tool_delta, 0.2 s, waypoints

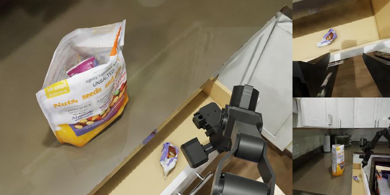R 162 994 376, -18 95 24, 86 4 50, 70. Camera 988, 0 89 45, 100 0 0

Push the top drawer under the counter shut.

R468521498498506480499
